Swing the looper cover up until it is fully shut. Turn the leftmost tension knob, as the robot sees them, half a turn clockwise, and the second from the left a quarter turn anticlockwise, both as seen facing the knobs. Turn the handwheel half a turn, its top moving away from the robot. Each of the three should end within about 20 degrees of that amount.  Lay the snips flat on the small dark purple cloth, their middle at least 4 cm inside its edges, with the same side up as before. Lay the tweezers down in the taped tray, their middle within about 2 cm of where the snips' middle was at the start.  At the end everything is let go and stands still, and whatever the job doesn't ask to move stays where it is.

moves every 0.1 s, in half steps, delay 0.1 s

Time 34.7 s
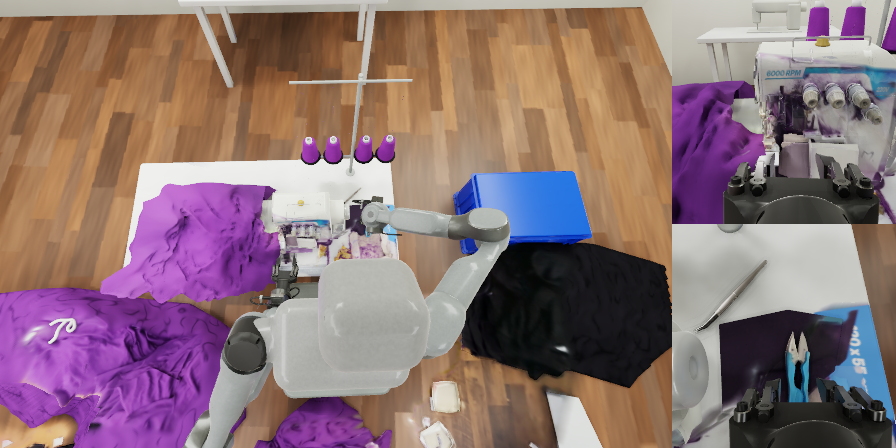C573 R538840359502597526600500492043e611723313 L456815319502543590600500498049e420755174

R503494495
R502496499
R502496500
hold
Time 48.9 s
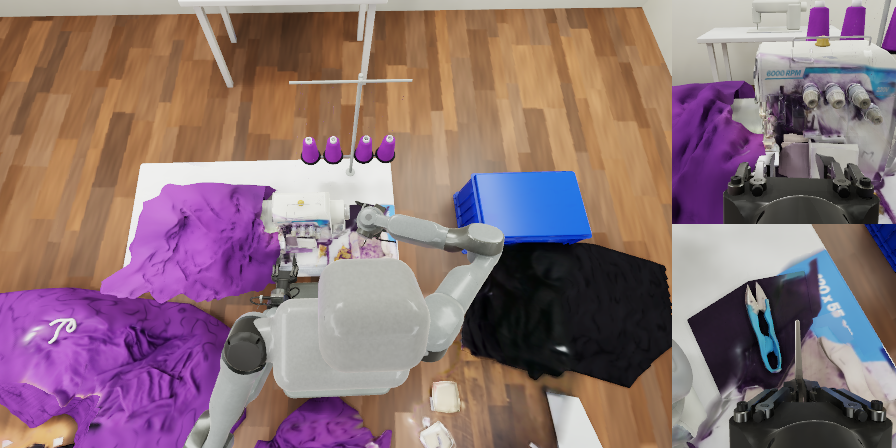C573 R537843344507598516591500459009e612739306 L456815319502543590600500498049e420755174

R497508464500492500492
R498502485
R500510494
R500518494
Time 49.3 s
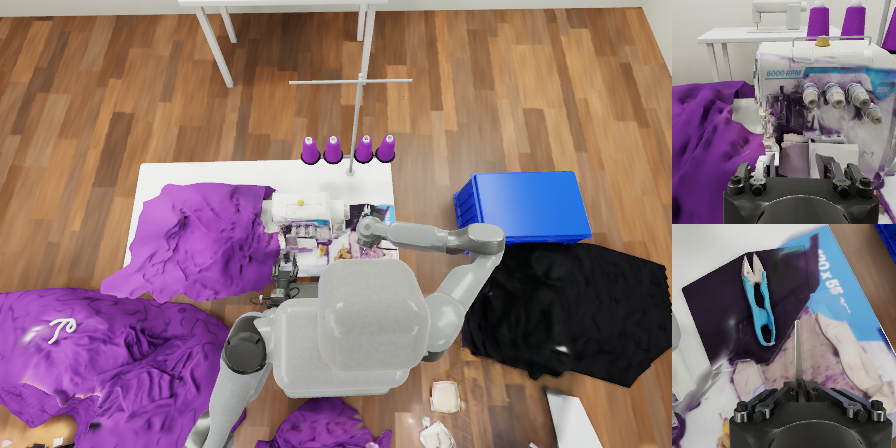C573 R536844340507598517593500462009e613738307 L456815319502543590600500498049e420755174

R500520492500498500492e493492511
R498516493e493488513
R500510502
R499506504
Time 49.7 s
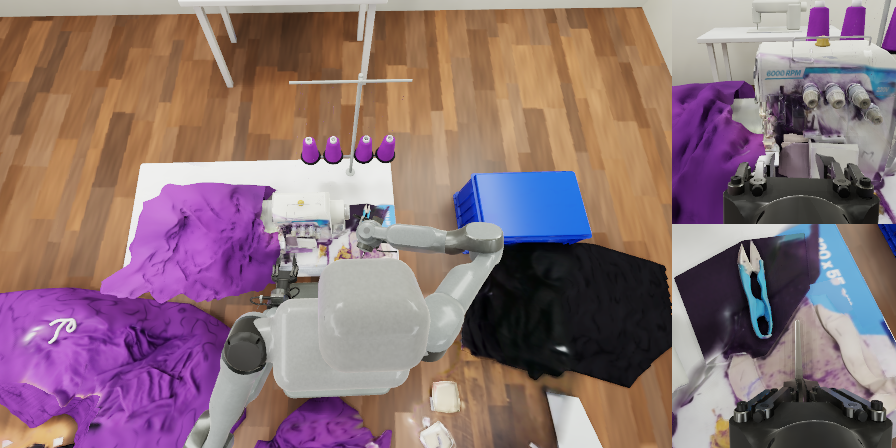C573 R536848338507598516593500463009e612738307 L456815319502543590600500498049e420755174

R499506504
R500510502
R500512502
R500510502e494494509
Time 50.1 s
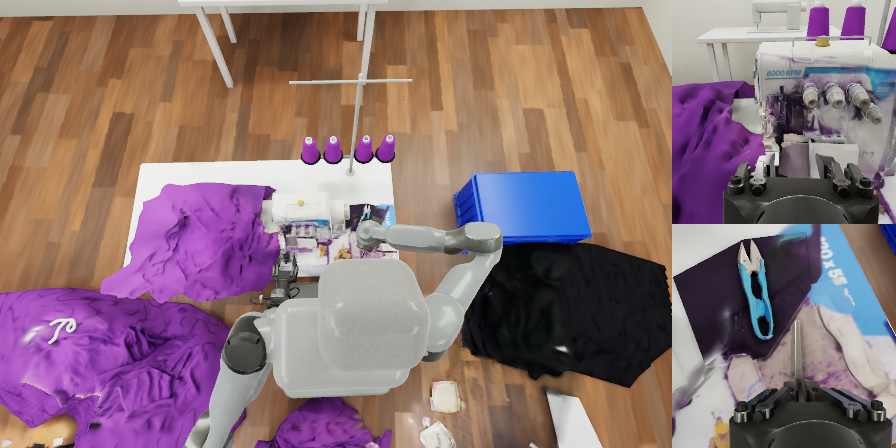C573 R536849338507598516593500463009e612738308 L456815319502543590600500498049e420755174

R500504502e494492509
hold
R499498504
R497498503
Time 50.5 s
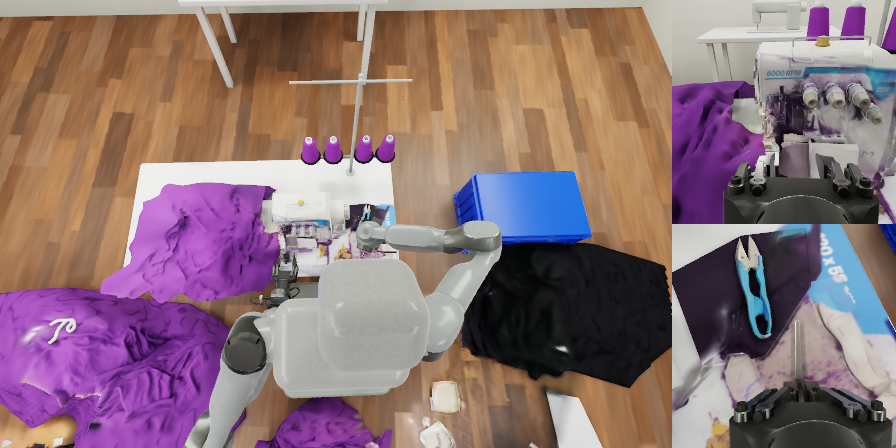C573 R536850338507598516593500463009e611737309 L456815319502543590600500498049e420755174

R497498503
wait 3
R500500502500498500518
R500500500500498500518
R502500500500500500515
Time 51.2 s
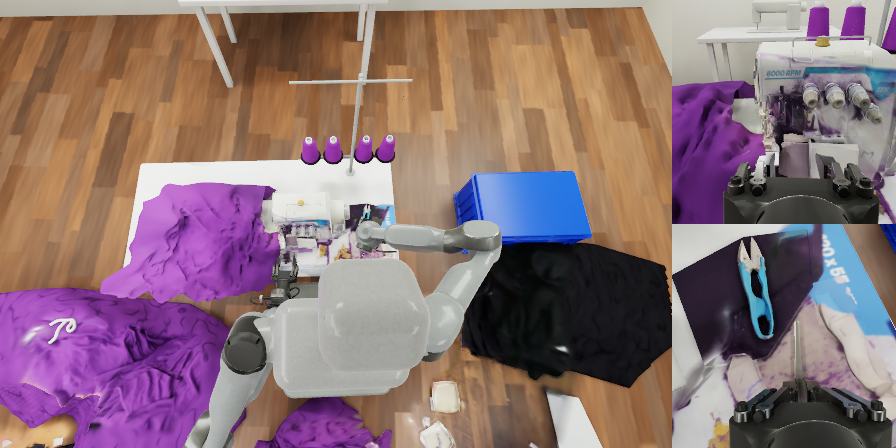C573 R536850338506598516593500463021e611737309 L456815319502543590600500498049e420755174

hold
hold
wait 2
R500482500502496499500
R500464500504494499500
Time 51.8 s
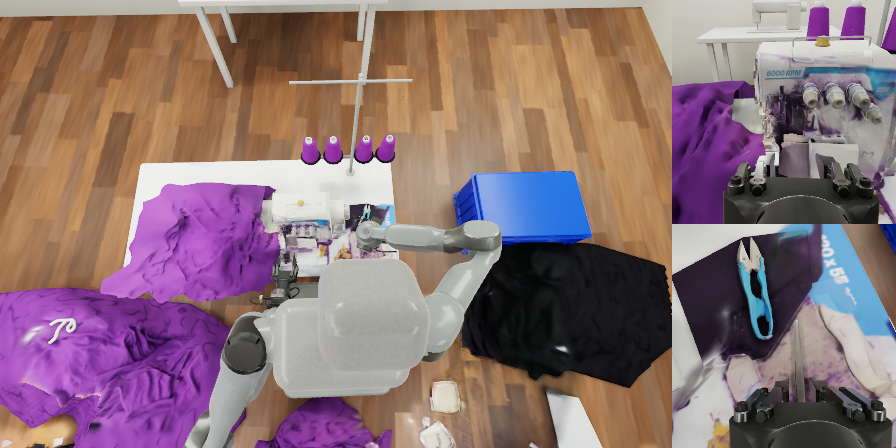C573 R536849338507598517593500464025e612736308 L456815319502543590600500498049e420755174

R497464503515482500500
R499474506523472500500
R499484496521468497540
R501484496521468497540
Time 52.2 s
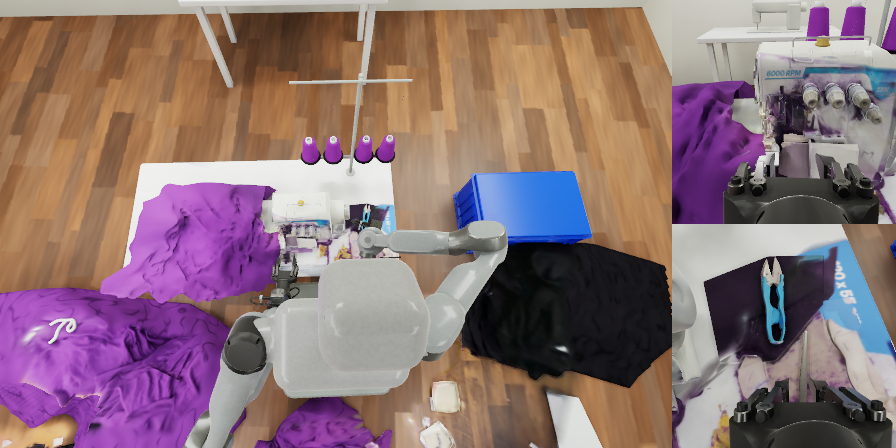C573 R536843340503595531598503480036e614733307 L456815319502543590600500498049e420755174

R498482500521468497540
R500484498519468497534e514478493
R500484500520468495522
R501484502520466495511
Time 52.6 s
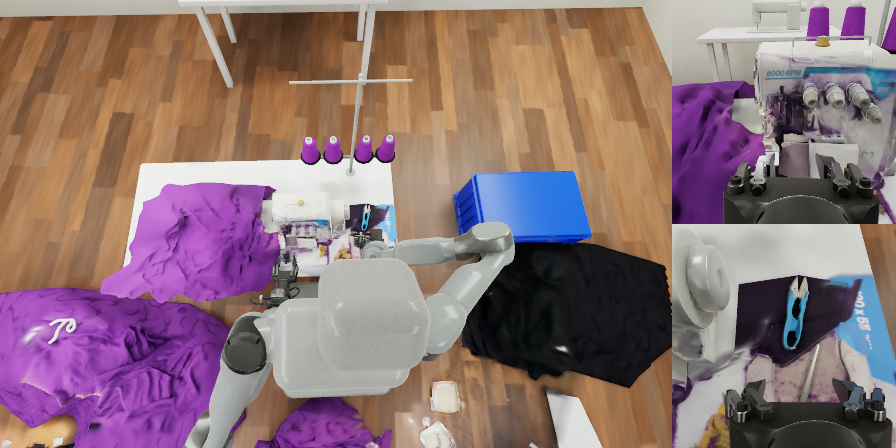C573 R535839341496588547600502504086e617730306 L456815319502543590600500498049e420755174

R497486503520466495500
R501486504518468494500
R499488504518468492500
R502486509518470492500
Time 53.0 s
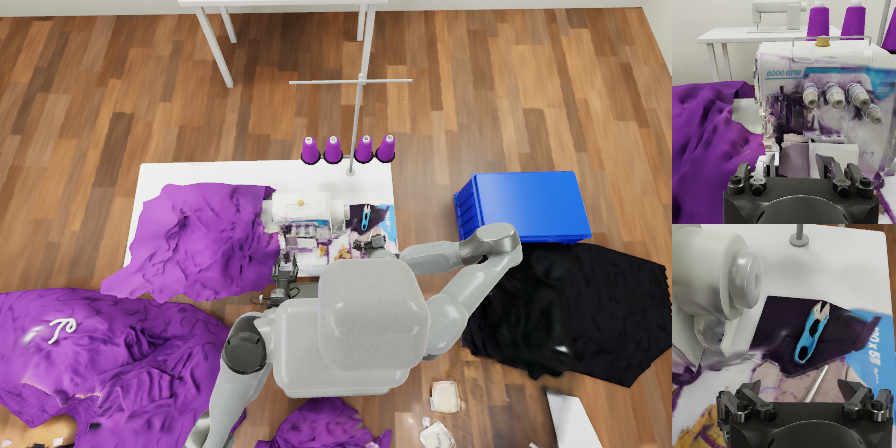C573 R533836343487581557596496528088e620727304 L456815319502543590600500498049e420755174

R499490506516468492500
R500488508519468490500
R500490508519470488500
R500490508519470488500
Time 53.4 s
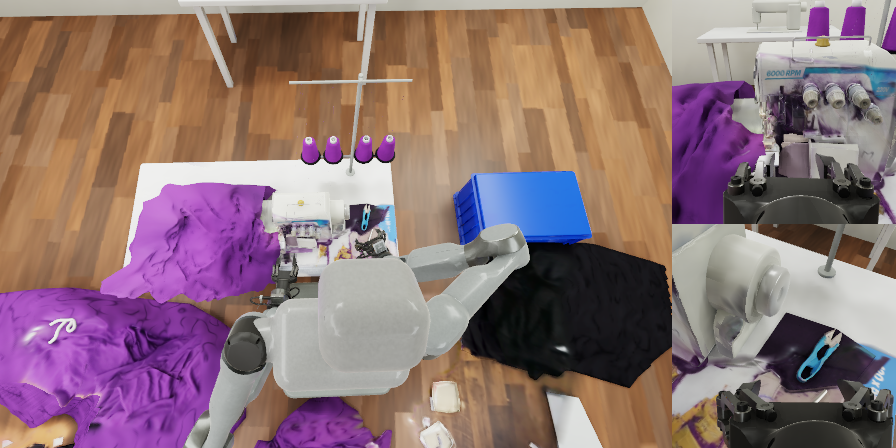C573 R532833345477573564586484548088e622724302 L456815319502543590600500498049e420755174

R499490512519470488500
R503492513519472488500
R500492515520472486500
R501492513520474486500
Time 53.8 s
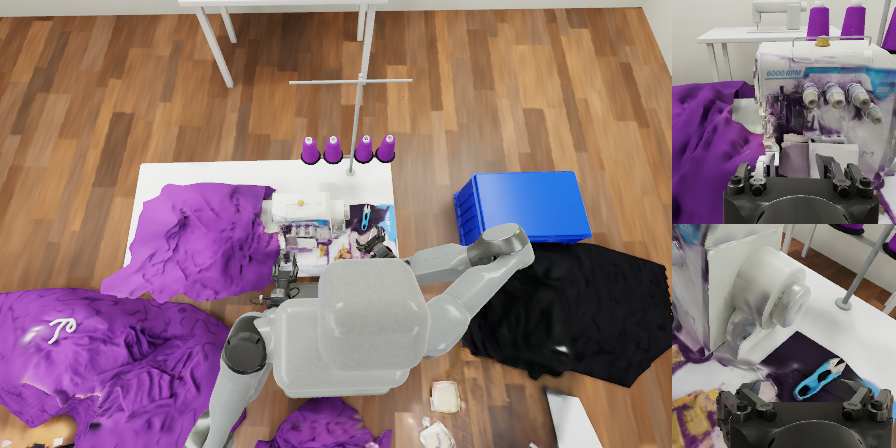C573 R531830348468566568572470563088e623721302 L456815319502543590600500498049e420755174

R499490514522474487500
R497492514522472485500
R497492514522474485500
R497492514524474487500
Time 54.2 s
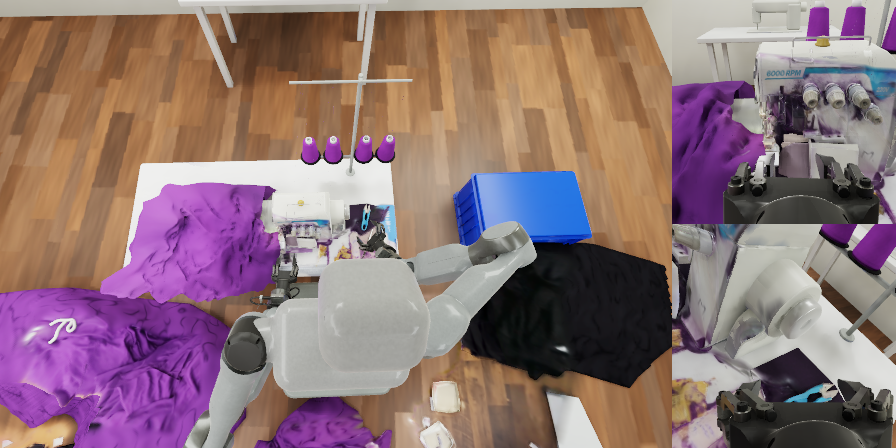C573 R529828351460557572555453569088e622719303 L456815319502543590600500498049e420755174

R497492514524474487500
R498494516524476485500
R494492515526476486500
R494492515528476488500
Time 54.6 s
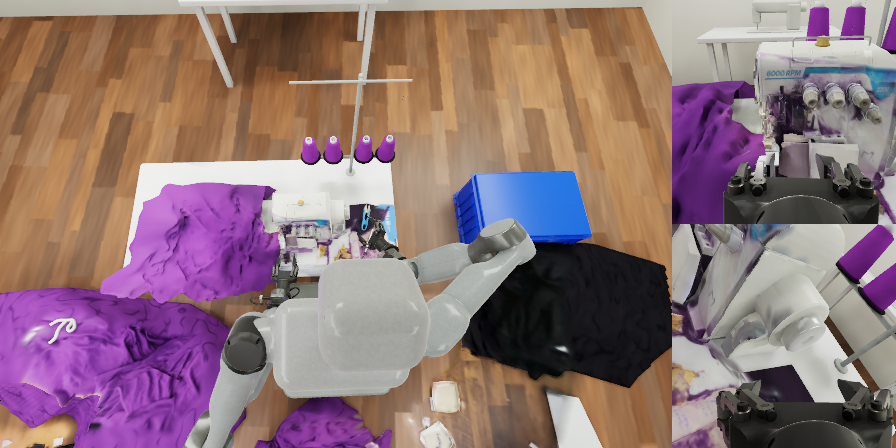C573 R528825353451548573538436567088e621718305 L456815319502543590600500498049e420755174

R494494515528476488500
R494494515528476488500
R492494515528476488500e489506510
R492496515529476491500
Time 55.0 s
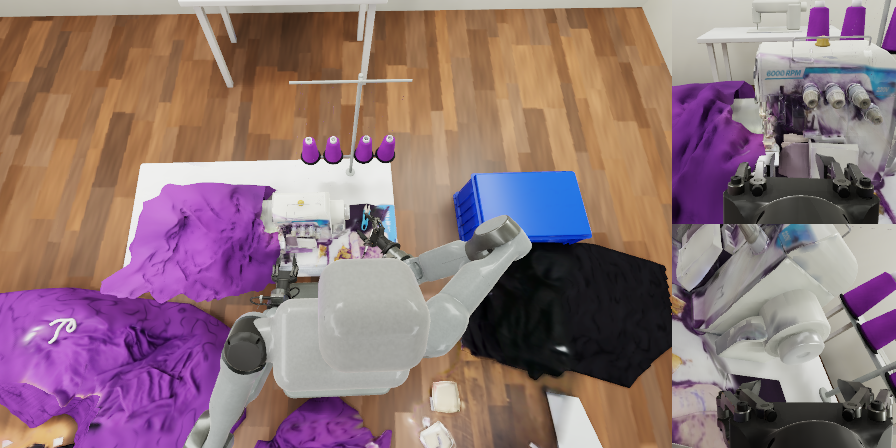C573 R526823356441537572521421558088e618719308 L456815319502543590600500498049e420755174

R493498513529476491500
R491504510527476490500
R494504507516486496500
R495506505513486497500
